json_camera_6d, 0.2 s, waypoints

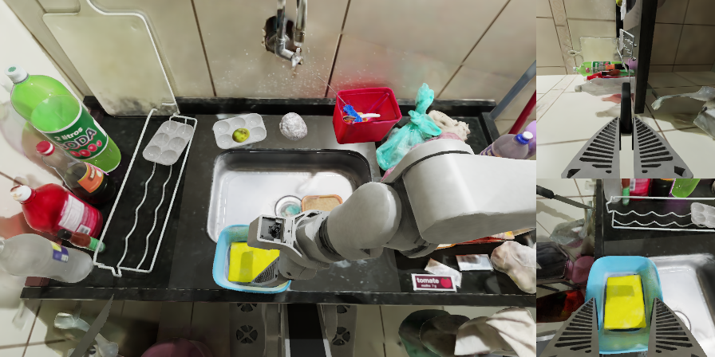R -14 159 589, -44 34 83, 10 -90 43, 92. L -415 442 502, -35 -77 54, 4 57 82, 20. Camera 735, -1 -44 -90
{"right": {"position": [-0.014, 0.159, 0.589], "rotation": [-0.892, -0.273, -0.359, 0.104, -0.899, 0.425], "gripper": 0.092}, "left": {"position": [-0.415, 0.442, 0.502], "rotation": [0.936, -0.308, 0.171, 0.036, 0.565, 0.824], "gripper": 0.020}}

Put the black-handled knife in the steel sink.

{"right": {"position": [0.029, 0.139, 0.550], "rotation": [-0.895, -0.267, -0.357, 0.102, -0.902, 0.420], "gripper": 0.091}, "left": {"position": [-0.360, 0.418, 0.498], "rotation": [0.988, -0.135, 0.077, 0.022, 0.615, 0.788], "gripper": 0.008}}
